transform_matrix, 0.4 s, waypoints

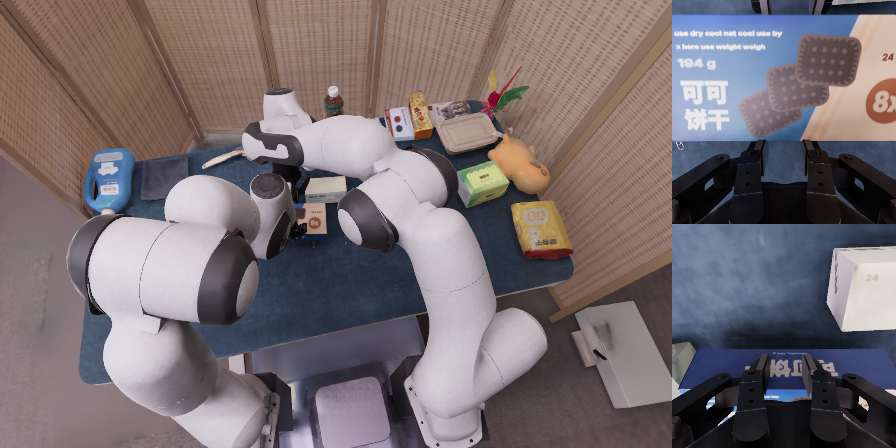R 539 100 80, -38 6 -92, -10 -99 -3, 30. L 417 116 74, 11 1 -99, -9 -100 -2, 30. Camera -83 4 1101, 46 -3 -89, -10 -99 -2
right matrix: 0.920 -0.099 -0.379 0.539 -0.082 -0.995 0.061 0.100 -0.383 -0.025 -0.923 0.080; gripper: 0.030
left matrix: 0.991 -0.086 0.106 0.417 -0.087 -0.996 0.013 0.116 0.104 -0.023 -0.994 0.074; gripper: 0.030

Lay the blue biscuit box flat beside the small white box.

right matrix: 0.917 -0.099 -0.388 0.542 -0.092 -0.995 0.035 0.100 -0.389 0.003 -0.921 0.060
left matrix: 0.984 -0.094 0.152 0.428 -0.093 -0.996 -0.011 0.117 0.152 -0.003 -0.988 0.069
